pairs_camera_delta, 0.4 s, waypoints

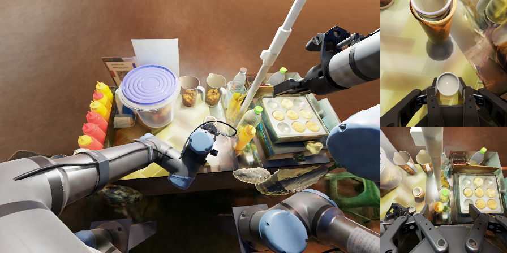R 313 -105 483, -5 6 100, 100 -7 5, 88. L 67 113 756, 11 22 97, 90 38 -19, 47. Camera 752, 3 -51 -86

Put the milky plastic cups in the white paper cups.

R: position x=+0 y=+0 z=+0 | L: position x=+23 y=-125 z=-81 rotation rx=+0.2 ry=+0.1 rz=-0.1 grip=-1
